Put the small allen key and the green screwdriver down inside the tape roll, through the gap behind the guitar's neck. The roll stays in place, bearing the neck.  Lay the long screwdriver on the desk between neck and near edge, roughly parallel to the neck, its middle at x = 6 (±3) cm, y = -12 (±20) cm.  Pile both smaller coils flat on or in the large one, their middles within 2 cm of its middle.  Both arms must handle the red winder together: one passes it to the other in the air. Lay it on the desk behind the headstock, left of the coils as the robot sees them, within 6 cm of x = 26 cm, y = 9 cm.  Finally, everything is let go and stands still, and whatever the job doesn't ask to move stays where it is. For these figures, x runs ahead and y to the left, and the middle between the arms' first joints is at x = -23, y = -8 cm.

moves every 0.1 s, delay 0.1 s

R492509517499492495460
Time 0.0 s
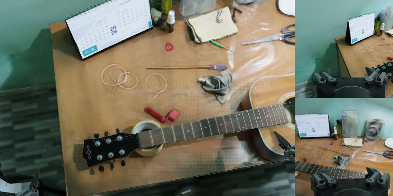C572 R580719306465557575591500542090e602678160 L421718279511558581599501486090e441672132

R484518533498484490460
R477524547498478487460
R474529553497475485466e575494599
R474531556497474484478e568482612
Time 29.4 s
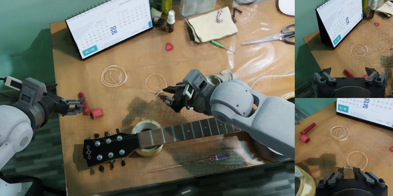C572 R504764340450578536559500581024e616687266 L442744335526580555590501456089e378657220

R476512517500500500490
R476518516500500500492
R485523512e482499519
R495519506e492492517
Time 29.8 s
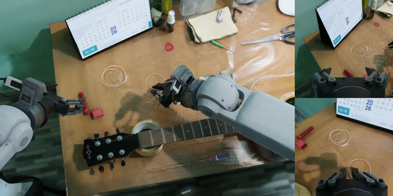C572 R497768345449578537558500581015e610690270 L442744335526580555590501456089e378657220

R499512503
R500505501500500499495
R500503500500500500495
R500503498
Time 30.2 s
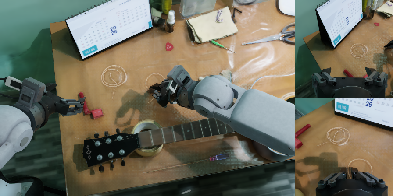C572 R495773347450578537559500581011e607688274 L442744335526580555590501456089e378657220

R500502498
R501502498
R501502498
R501502498
R500502498500500499493
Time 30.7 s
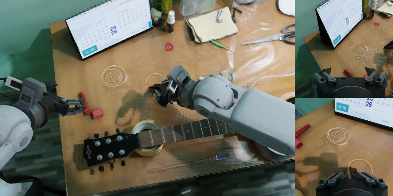C572 R495773347449578537559500581008e607688274 L442744335526580555590501456089e378657220

R500502498500500499493
R500502498
R500501498
R500501499
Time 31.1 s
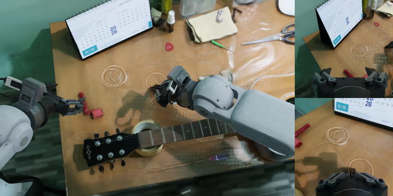C572 R496773347450578537559499581003e608688274 L442744335526580555590501456089e378657220

hold
R500485499
R500469499
R499471505e508485508
R497482510e504488509
R500494506
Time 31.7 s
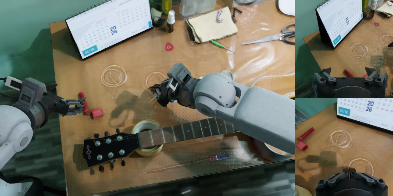C572 R496767345450579536559500581003e610685275 L442744335526580555590501456089e378657220

R500495505
R500494507
R500494507
R500495505
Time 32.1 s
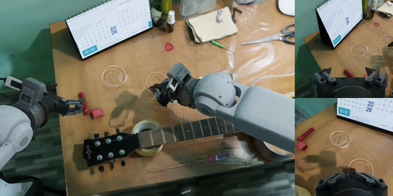C572 R496767345450579536558500581003e610684276 L442744335526580555590501456089e378657220

R500497503
R499498502
R499498501
hold
hold
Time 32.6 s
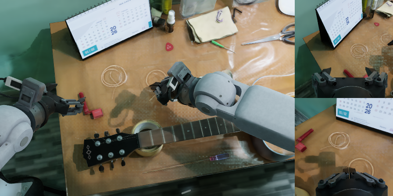C572 R496766346450579537559499581003e609684277 L442744335526580555590501456089e378657220

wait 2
R482500502500490500499
R463499504500481500499
R450499509500476500499
R445501509500472499499
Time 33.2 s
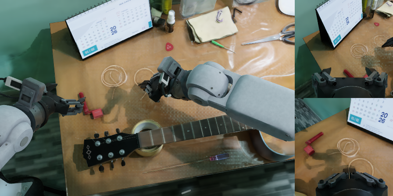C572 R487765346445578529547500588003e605682282 L442744335526580555590501456089e378657220

R451508511500476499499e443479541
R459514512501480498499
R482521508501489497499
R497520506
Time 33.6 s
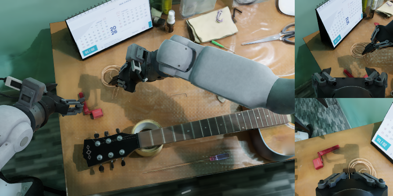C572 R465766348437577507512500599003e583675297 L442744335526580555590501456089e378657220

R505516502499501499514
R501508496499500499509
R500503496499500499506
R500503497
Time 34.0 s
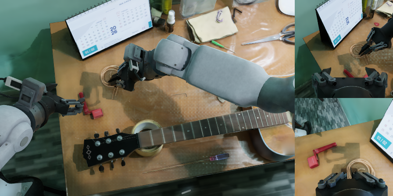C572 R464770350438578507510500599011e578675298 L442744335526580555590501456089e378657220

R500502498
R500502498
R500502498
R500501499
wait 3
R506486498500499499514
R512472498500498498514
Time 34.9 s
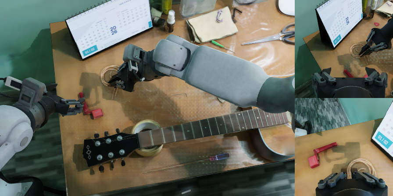C572 R464770349439579506510500599013e579674299 L442744335526580555590501456089e378657220

R533470498502493489510
R550477494503488481500
R558484492503486478500
R560490491503486477500
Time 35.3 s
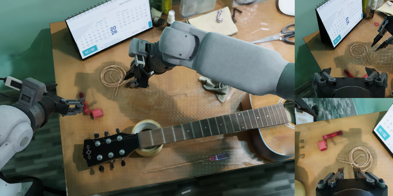C572 R480762346455589501498498600024e585663302 L442744335526580555590501456089e378657220

R562496491503486476500
R563499492503486476500
R555502493502488479500
R546502494502490482500
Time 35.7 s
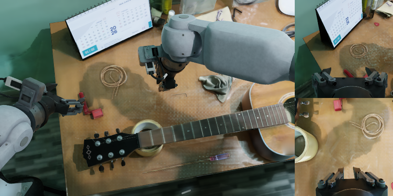C572 R505761342487599499478498598024e586648306 L442744335526580555590501456089e378657220

R524501497501494491500
R507499499
Re498495501
R501498501e498495501
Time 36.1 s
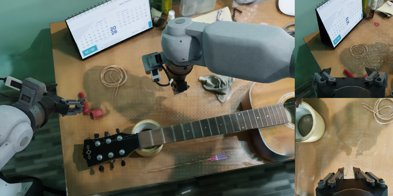C572 R514762341499600499471501596024e585643308 L442744335526580555590501456089e378657220

R500499502
R498499501
R498499501
hold
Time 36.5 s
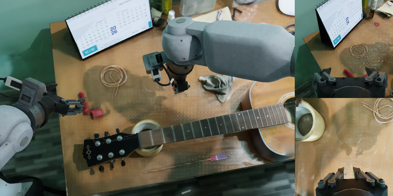C572 R514762341499600499471500596024e585642308 L442744335526580555590501456089e378657220

hold
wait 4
R500514500501499499488
R498528500501498499488
R500533496499498499491
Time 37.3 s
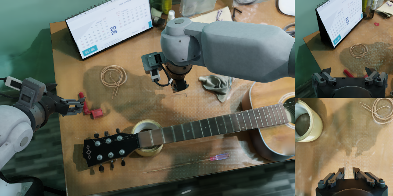C572 R513765342499600501470499595018e584644308 L442744335526580555590501456089e378657220

R502528497
R502518500
R501512499
R501506500
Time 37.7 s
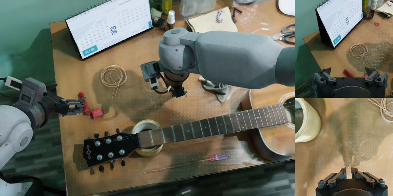C572 R513774341500600500469500595012e580649308 L442744335526580555590501456089e378657220

R501504499e498497501
R502504498e498496501
R502504498
R502504498
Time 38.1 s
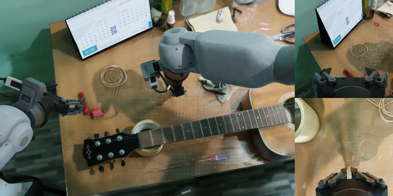C572 R513774342499600500469500595011e579648308 L442744335526580555590501456089e378657220

R502504497
R502504497
R502504498
R502504498
R502504497
R502504497
R502504498
R502504498
R502504497
R502504497
R502504498
R502504498
R502504497
R502504497500500500490
R502504498500500500490
R502503496499500500495
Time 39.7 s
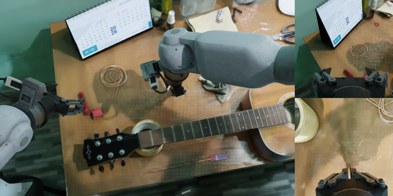C572 R513774342499600501469499595004e579648308 L442745335526580555590501456089e378657220

R502502497
R502502497
R502502497
R502484497
R502466497
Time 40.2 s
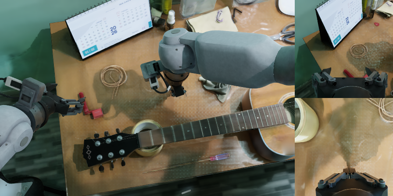C572 R513774341499600500469500595002e580647308 L442745335526580555590501456089e378657220

R499454503
R497452503
R497470502
R497488502
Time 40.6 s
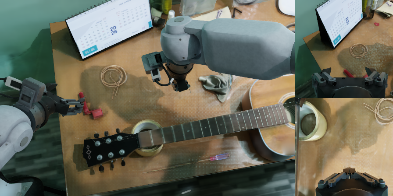C572 R514759341500600499469500595002e584639308 L442745335526580555590501456089e378657220

R499498500
R499498501
R499498501
R499498501
R499498501
R499498501
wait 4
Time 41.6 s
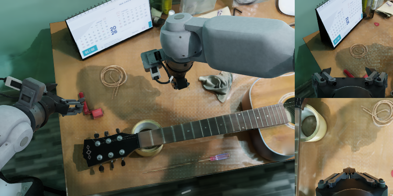C572 R513757341499600500469500595002e585637308 L442745335526580555590501456089e378657220

R494494492498496506500
R488488484496492512500
R483483478494489517500
R479480473493487520500
R479480471493487521500
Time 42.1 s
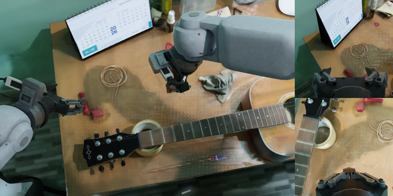C572 R508751334481598492457499590002e593637306 L442745335526580555590501456089e378657220

R479483469492487521500
R478487468492487520500
R478489469492487520500
R478492467492487520500
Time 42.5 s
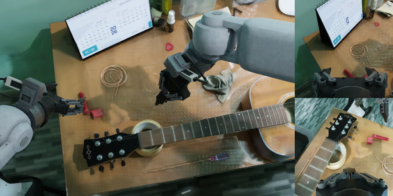C572 R499743321455586475441493580002e602640302 L442745335526580555590501456089e378657220

R479495469492487520500
R481497472493489518500
R483498477494491515500e497526496
R490500487497495508500e498518497
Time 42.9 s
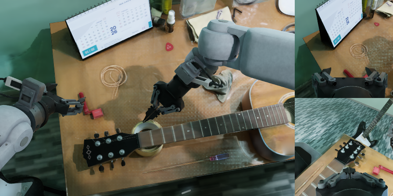C572 R491740309440568457430483570002e603648300 L442745335526580555590501456089e378657220

R496502497
hold
hold
hold
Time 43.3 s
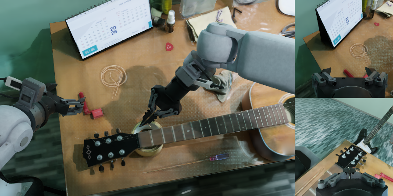C572 R489740307439564454429481568002e602652299 L442745335526580555590501456089e378657220

R500515500
R501528500
R503533499
R503531500
R502524500
